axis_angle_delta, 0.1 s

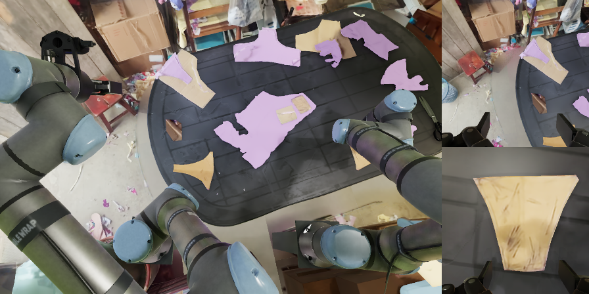R 413 -495 37, 1 -6 -100, -47 88 -6, 86. L 374 375 437, 46 1 -89, 2 -100 -1, 87. Camera 22 51 1026, 32 1 -95, 2 -100 0

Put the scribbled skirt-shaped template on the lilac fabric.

right position: 0.2 0.0 -1.4; rotation: 0.81 -0.19 0.55 0.1; gripper: 8.6
left gripper: 8.8
